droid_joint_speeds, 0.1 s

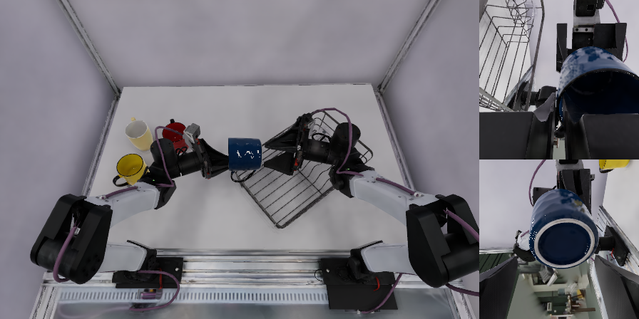R joints 18 79 36 41 -57 89, 254 -47 260, 24 97 -2, -2 -1 -100, 86. L joints -20 79 27 45 47 -83, 260 53 211, 39 -92 -8, 2 -8 100, 6. Camera -113 13 858, 50 3 -86, 1 -100 -3

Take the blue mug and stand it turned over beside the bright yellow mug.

[-0.29, -0.01, 0.65, -1.47, 0.11, -1.07, 0.06, 0.41, -0.28, 0.53, -1.76, 0.03, 1.10, 1.00]
